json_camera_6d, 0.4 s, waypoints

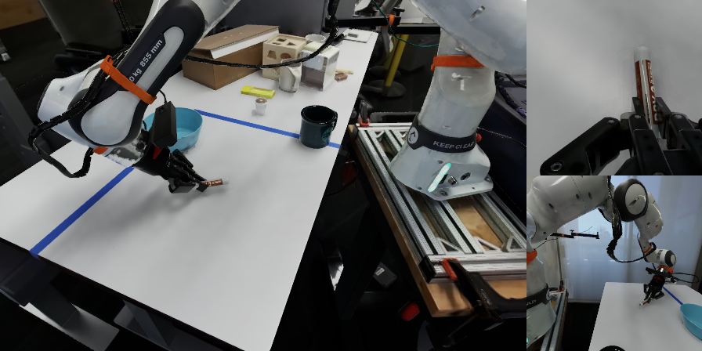R -153 21 708, 64 44 63, 24 66 -71, 17. Camera 521, 2 -74 -67
{"arm": {"position": [-0.153, 0.021, 0.708], "rotation": [0.728, -0.607, -0.319, 0.238, 0.660, -0.712], "gripper": 0.017}}

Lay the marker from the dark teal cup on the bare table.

{"arm": {"position": [-0.156, 0.032, 0.713], "rotation": [0.710, -0.627, -0.320, 0.257, 0.654, -0.712], "gripper": 0.000}}
